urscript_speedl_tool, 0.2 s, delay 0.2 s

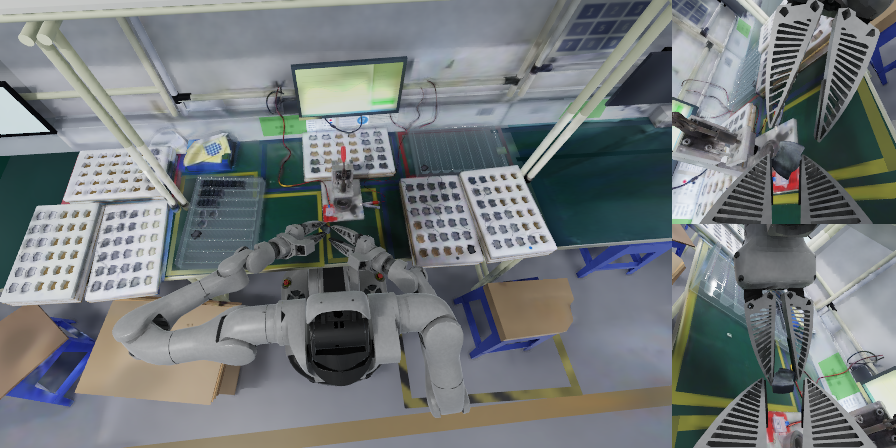R -17 1126 543, -73 30 62, 20 -77 61, 40. L -61 1141 573, 61 54 58, 5 71 -71, 31. Camera 1290, -1 89 46, 100 1 0

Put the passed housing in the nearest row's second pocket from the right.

speedl(in_tool([-0.002, 0.002, 0.048, 0.10, -0.01, -0.03]), a=5) # right
rq_move(166) # right
speedl(in_tool([0.000, 0.000, 0.000, 0.00, 0.00, 0.00]), a=5) # left
rq_move(212) # left
